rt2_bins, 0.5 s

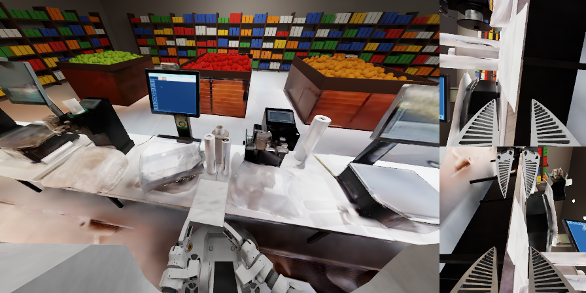R 131 -12 12, 73 65 -20, 21 6 98, 54. L 151 179 7, 97 -10 -21, -22 -7 -97, 58. Base. Camera -98 26 775, 75 -1 -66, 0 -100 1

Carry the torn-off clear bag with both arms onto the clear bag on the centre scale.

0 150 148 121 128 128 128 225 155 127 122 129 128 128 219 128 128 128
